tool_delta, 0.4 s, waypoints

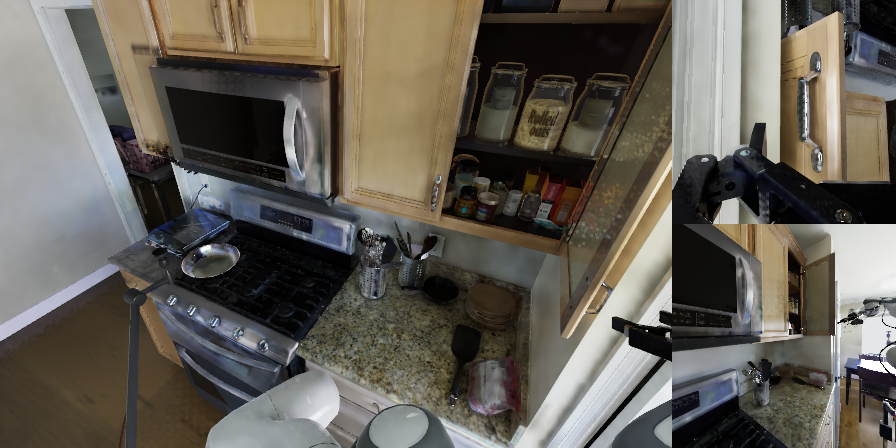R 512 428 374, -14 46 88, -99 -1 -15, 88. Camera 1057, 0 54 84, 100 0 0

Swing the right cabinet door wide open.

R504508496499501499500
